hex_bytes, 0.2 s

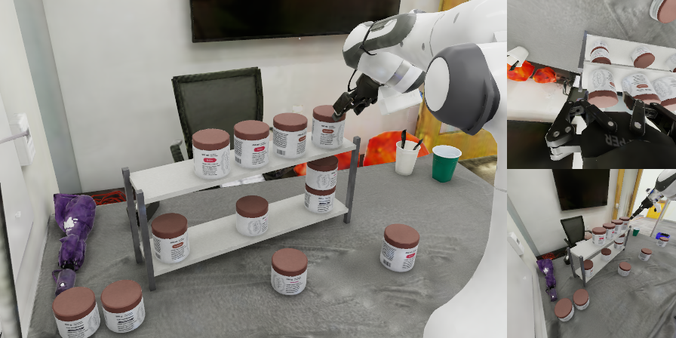R 253 458 1149, -33 82 46, -81 0 -58, 80. Camera 843, 0 48 88, 100 0 0

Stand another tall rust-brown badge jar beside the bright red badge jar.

8438039427F47FA7F305E
